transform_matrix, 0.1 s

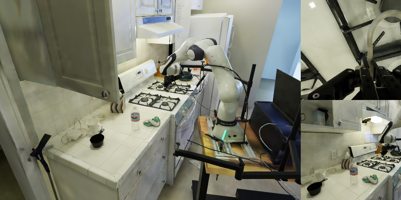R 449 -537 110, 15 -21 -97, 64 76 -6, 8. Camera 339 1113 780, 14 -89 -43, -99 -16 0
matrix: -0.749 0.644 0.152 0.449 0.613 0.762 -0.208 -0.537 -0.250 -0.062 -0.966 0.110; gripper: 0.008

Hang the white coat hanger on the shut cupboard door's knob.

matrix: -0.851 0.513 0.111 0.418 0.466 0.835 -0.293 -0.466 -0.243 -0.198 -0.950 0.166; gripper: 0.000
